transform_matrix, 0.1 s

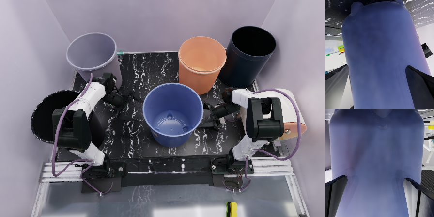R 213 -146 118, -16 84 -52, -98 -18 1, 87. L 245 138 149, -10 -66 -75, 89 -40 24, 86. Camera -160 20 937, 47 0 -88, -2 -100 -1
right matrix: 0.090 -0.983 -0.160 0.213 -0.512 -0.183 0.839 -0.146 -0.854 0.006 -0.520 0.118; gripper: 0.087
left matrix: 0.455 0.885 -0.095 0.245 0.640 -0.400 -0.657 0.138 -0.619 0.238 -0.748 0.149; gripper: 0.086

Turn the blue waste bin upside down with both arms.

left matrix: 0.276 0.946 -0.167 0.232 0.575 -0.302 -0.760 0.119 -0.770 0.114 -0.628 0.135
